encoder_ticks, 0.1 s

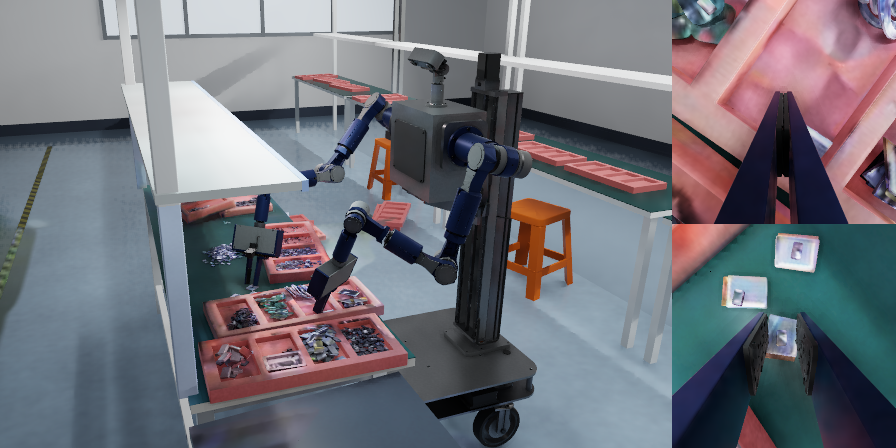R joints -47 105 90 -45 5 71 -42, 597 -59 26, 26 31 -91, 77 -64 0, 21. L joints -104 -94 118 -106 -12 100 20, 461 205 35, 23 -30 -93, -79 -61 1, 0. Camera 940 1678 857, -32 -88 -34, -94 34 0
1513,3243,3069,1536,2106,2853,1565,21,866,978,3387,838,1910,3183,2275,0

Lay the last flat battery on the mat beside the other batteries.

1515,3245,3067,1515,2105,2877,1571,24,878,977,3396,819,1921,3193,2267,0
